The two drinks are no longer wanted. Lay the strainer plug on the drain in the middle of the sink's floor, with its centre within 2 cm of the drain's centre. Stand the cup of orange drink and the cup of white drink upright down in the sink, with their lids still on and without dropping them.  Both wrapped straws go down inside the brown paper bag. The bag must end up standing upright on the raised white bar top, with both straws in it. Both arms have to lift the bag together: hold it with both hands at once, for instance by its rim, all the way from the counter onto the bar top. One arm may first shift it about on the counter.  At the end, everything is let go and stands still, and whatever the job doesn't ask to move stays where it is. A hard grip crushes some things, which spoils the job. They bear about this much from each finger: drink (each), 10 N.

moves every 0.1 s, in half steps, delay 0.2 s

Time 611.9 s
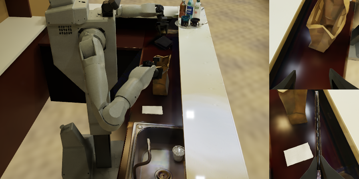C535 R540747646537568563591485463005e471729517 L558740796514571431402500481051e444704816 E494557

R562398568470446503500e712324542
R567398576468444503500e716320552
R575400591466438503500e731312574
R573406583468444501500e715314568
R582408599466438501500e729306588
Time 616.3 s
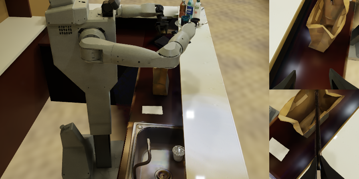C535 R576732707479590538581495558005e545686587 L558740796514571431402500481051e444704816 E494557

R455538544485496482500
R464540545483500481500e506512552
R469532541485500481500e504514552
R460532549485500485500
R454538552481500485500
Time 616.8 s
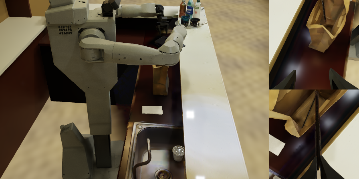C535 R571745714497597523582489556005e546687597 L558740796514571431402500481051e444704816 E494557

R464532545483500483500
R462526551485498483500e498506570
R464526551485500481500e495510576
R468526545488502486500
R466538543488500488500
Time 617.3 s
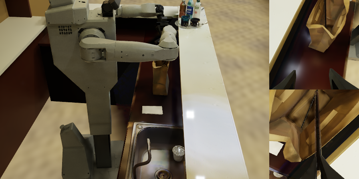C535 R562754723510599510581487557005e546688611 L558740796514571431402500481051e444704816 E494557

R469552537486500489500
R479540529492500490500e492466560
R485536523496500494500
R494526514496500494500
R505520520498500492500
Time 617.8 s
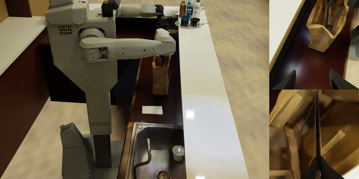C535 R553770730517599498581488558005e544688626 L558740796514571431402500481051e444704816 E494557

R500514510
R496518506
R496520504
R498522504
R498520502
